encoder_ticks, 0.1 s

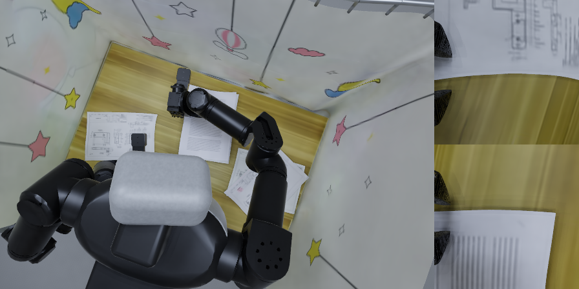R joints -59 0 92 -69 -139 26 -74, 327 114 19, 0 -1 -100, 20 -98 1, 31. L joints 51 22 -9 -142 68 44 67, 107 185 19, 23 8 -97, 30 -95 0, 38. Camera 176 -77 1125, 7 2 -100, 33 -94 0
1372,2047,3091,1260,471,2349,1210,31,2634,2293,1946,428,2827,2552,2811,38

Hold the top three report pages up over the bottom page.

1372,2043,3090,1253,472,2348,1213,11,2631,2292,1944,434,2820,2548,2804,37
